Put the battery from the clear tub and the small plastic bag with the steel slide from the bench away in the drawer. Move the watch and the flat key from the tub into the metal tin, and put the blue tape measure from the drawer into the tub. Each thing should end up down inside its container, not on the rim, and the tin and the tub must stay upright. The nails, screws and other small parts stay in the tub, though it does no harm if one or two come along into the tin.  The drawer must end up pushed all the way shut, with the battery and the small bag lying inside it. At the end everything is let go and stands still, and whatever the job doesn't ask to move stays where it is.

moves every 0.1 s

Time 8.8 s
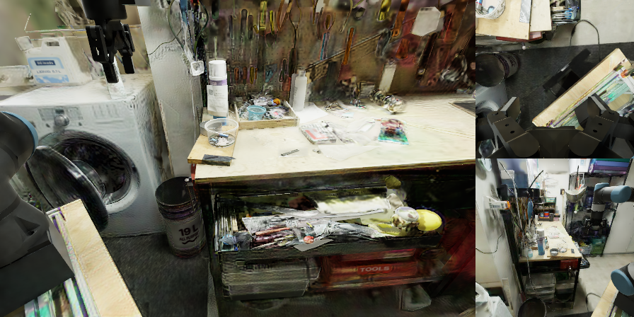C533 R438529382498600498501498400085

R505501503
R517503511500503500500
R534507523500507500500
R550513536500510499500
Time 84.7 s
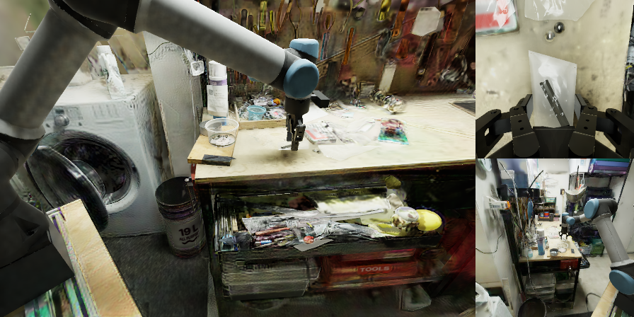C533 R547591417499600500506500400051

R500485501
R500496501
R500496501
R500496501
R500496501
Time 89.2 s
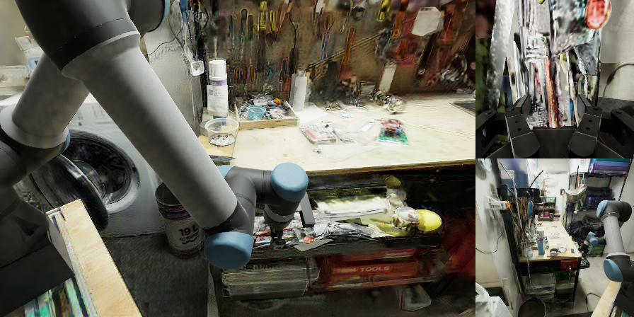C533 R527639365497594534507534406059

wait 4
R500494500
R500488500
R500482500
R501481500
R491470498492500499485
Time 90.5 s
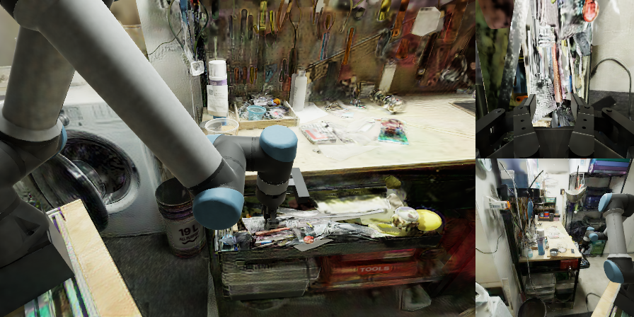C533 R522625364498598521507521402045

hold
hold
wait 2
R492501502498500500500
R470505502494500500500
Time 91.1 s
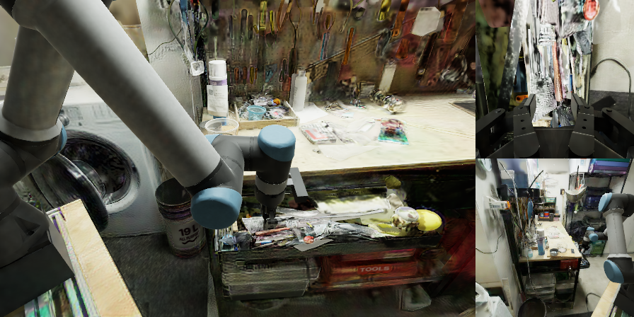C533 R521625364498598520507520402045

R443509502488500499500
R425509500485500499500
R426506498486500498500
R447502497490500499500
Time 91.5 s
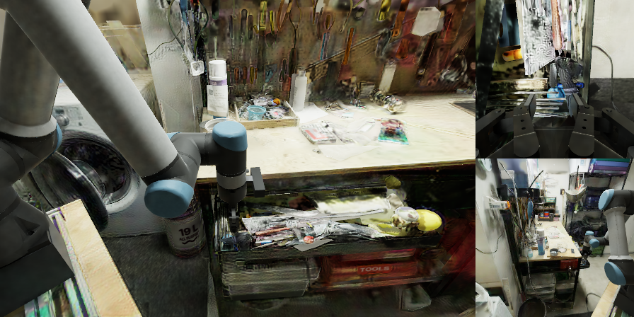C533 R495628364499600503507503400045

R474500498495500499500
R494499499
hold
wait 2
R502511500
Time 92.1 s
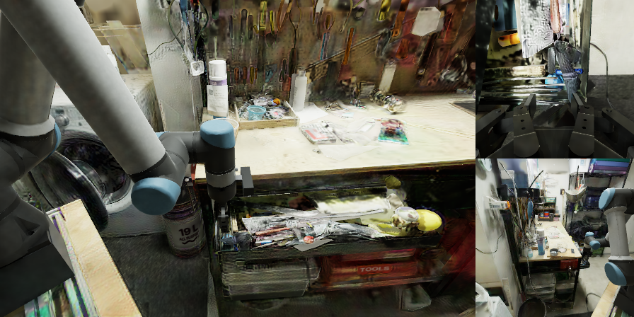C533 R491628364500600500507500400045

R506535500
R507557500
R505555500
R501531500
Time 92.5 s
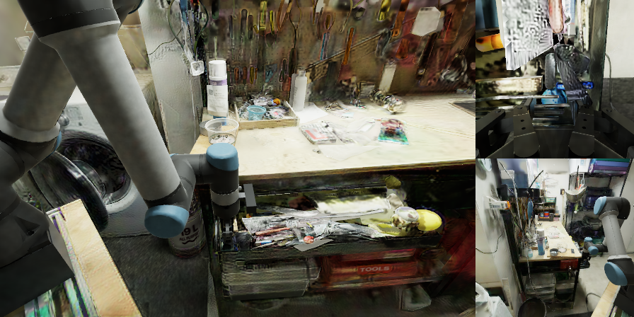C533 R493644364500600500507500400045

R500510500
hold
hold
hold
R500501500500500500460
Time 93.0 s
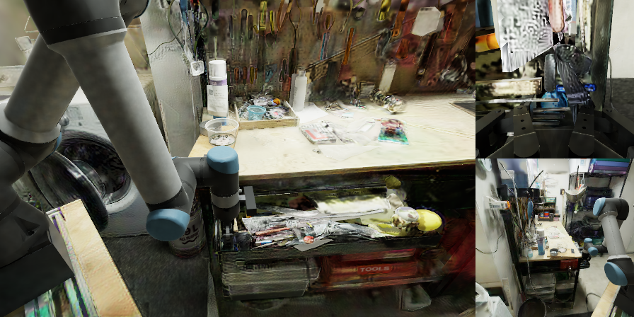C533 R493645364500600500507500400045

R500501500500500500460
R500501500500500500460
R498498500500500500468
R499500500500500500468
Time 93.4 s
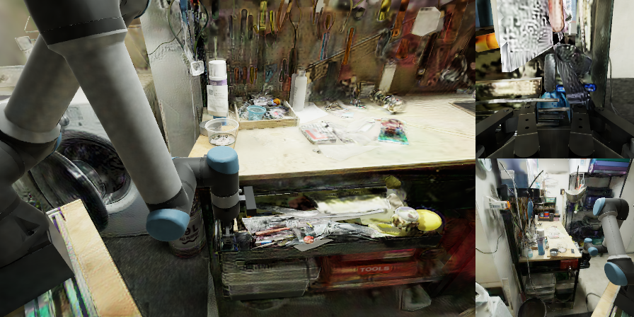C533 R493645364500600500507500400032

R499498500500500500467
hold
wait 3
R500493500
R500487500
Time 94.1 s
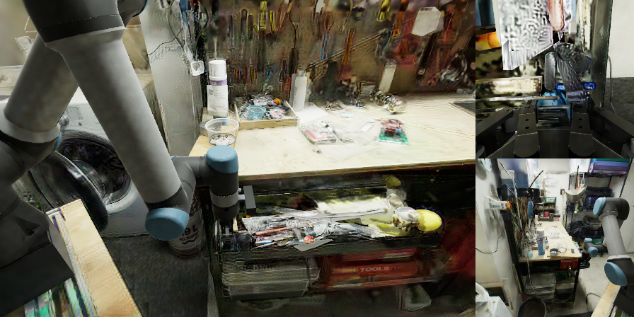C533 R493644364500600500507500400032

R500467500
R500451500
R500438500
R500438500
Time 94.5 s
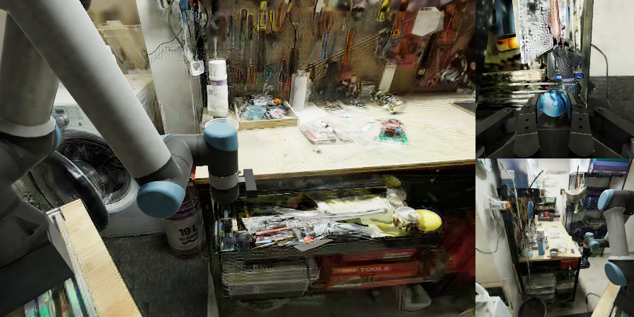C533 R493627364500600500507500400032

R499442501500505500490
R499446502500510500490
R500449504500514500490
R501448505500514500490
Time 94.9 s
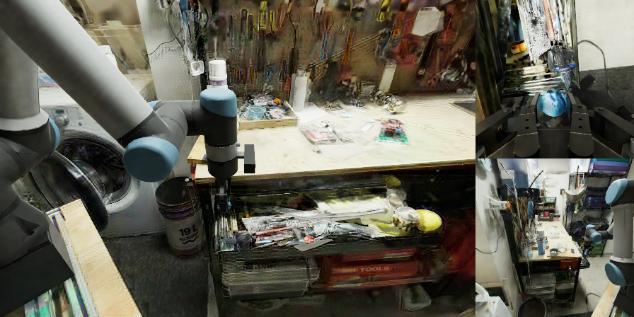C533 R493608365499600500495500400032

R502448508500513499490
R502448510500513499490
R502449514500513499490
R502449515500514500490
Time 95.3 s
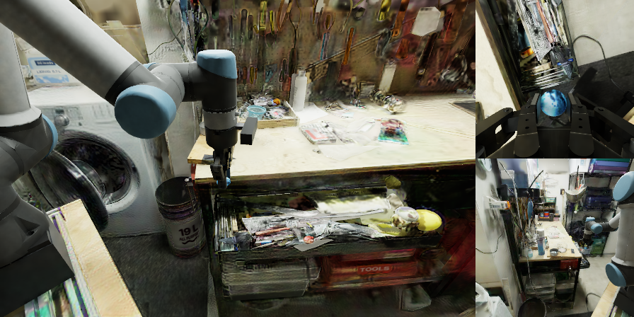C533 R493590368499600500478500402032

R502450518500514500490
R502450519500514499490
R501467513500509499490
R501484506500504499490
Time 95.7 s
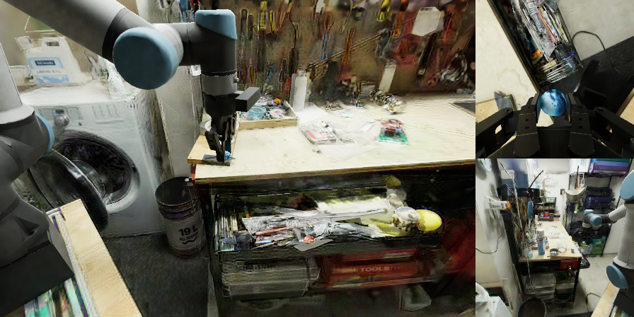C533 R493575374500600500464500407032

R500498500
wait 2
R501499504
R503497515500503500490
R504495531500506500490
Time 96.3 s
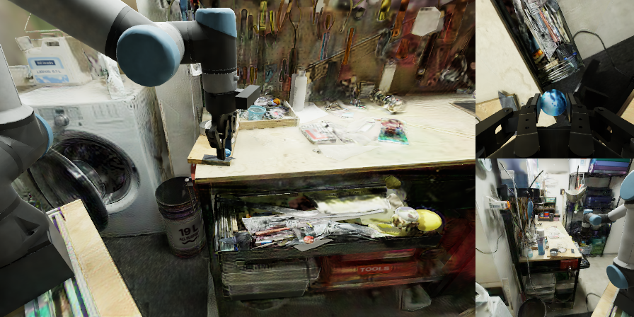C533 R494574375500600500464500407032

R504494548500509500490
R502494561500511500490
R500493570500513500490
R495493575500513500490
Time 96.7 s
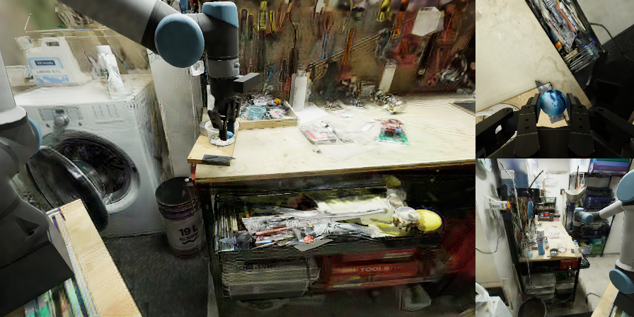C533 R495571399500600500450500414032

R490494575500513500490
R486495572500512501490
R485496563500511501490
R486497550500509501490
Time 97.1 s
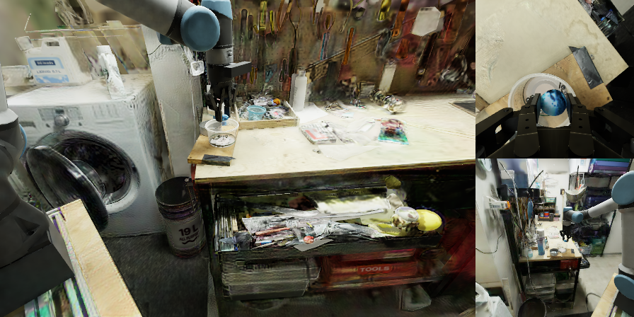C533 R490569424500600500438500422032

R490500531500506500490
R495501514
R499502504
hold
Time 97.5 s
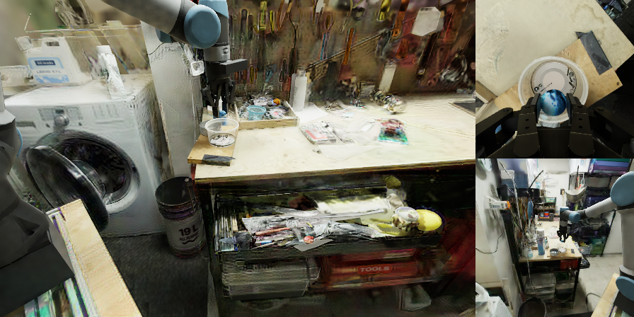C533 R488568429500600500435500424032

R500502501
R500502501
R500502501
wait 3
R501521501
R501559501
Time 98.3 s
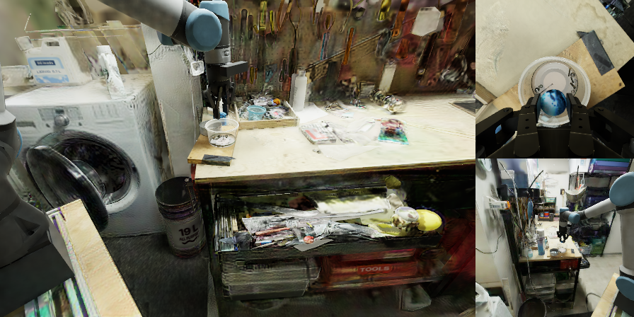C533 R489573430500600500435500424032

R500574501
R498550500
R499516500
hold
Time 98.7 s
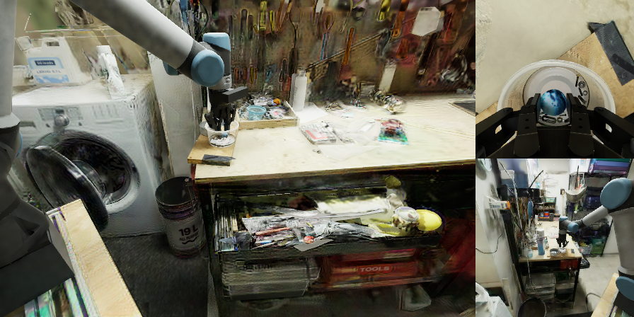C533 R489588430500600500435500424032

hold
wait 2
R499500499500500500514
R499500499500500500507
R500500500500500500507
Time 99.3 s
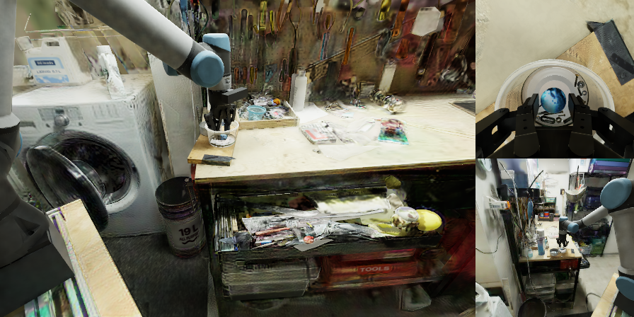C533 R488589430500600500435500424039

hold
hold
hold
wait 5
R500493500
